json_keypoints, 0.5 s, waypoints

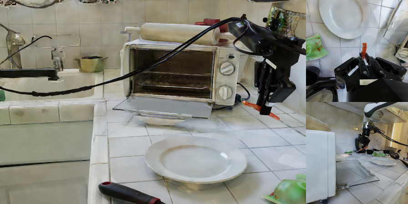R 713 -132 108, -3 22 -98, 31 93 20, 17. Camera 172 -631 330, 45 85 -29, 88 -47 0
{"arm": {"points": [716.3, -158.6, 224.6, 707.4, -149.4, 103.8, 718.8, -115.2, 111.2]}}

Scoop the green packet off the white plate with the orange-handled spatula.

{"arm": {"points": [720.5, -164.8, 229.0, 715.0, -146.7, 110.1, 721.8, -128.4, 114.3]}}
